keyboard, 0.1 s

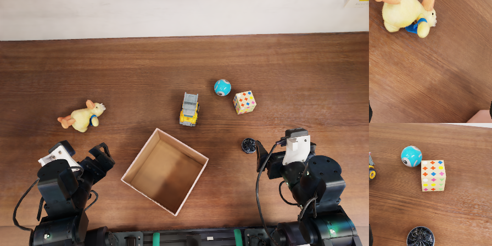R 240 610 187, -15 46 87, 98 -3 18, 93. L -252 640 155, -9 64 76, 79 -42 45, 93. Camera 788, 0 93 37, 100 0 0

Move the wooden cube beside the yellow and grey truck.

R> r2 w4 k2 L> d3 f1 w1 k3 q1 l3
